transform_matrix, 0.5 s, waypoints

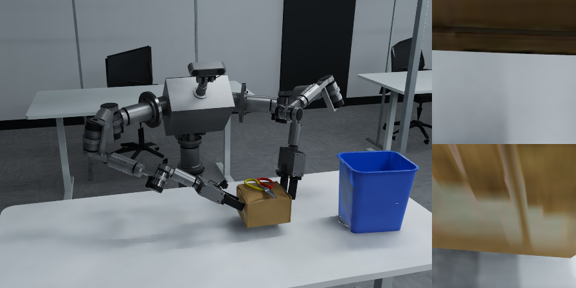R 789 -2 102, 18 85 -49, 97 -8 21, 71. L 792 193 117, 17 -16 -97, -98 4 -18, 69. Base. Camera 2186 -491 870, -90 26 -34, 28 96 0
right matrix: -0.143 0.974 0.178 0.789 0.515 -0.080 0.853 -0.002 0.845 0.214 -0.490 0.102; gripper: 0.071
left matrix: -0.065 -0.984 0.168 0.792 -0.987 0.039 -0.156 0.193 0.147 -0.176 -0.973 0.117; gripper: 0.069
base: 0.000 0.000 0.000

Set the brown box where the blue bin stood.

right matrix: -0.117 0.961 0.249 0.864 0.465 -0.169 0.869 0.086 0.878 0.217 -0.427 0.094; gripper: 0.072
left matrix: -0.141 -0.976 0.167 0.883 -0.986 0.123 -0.114 0.279 0.090 -0.181 -0.979 0.115
base: 0.000 0.000 0.001
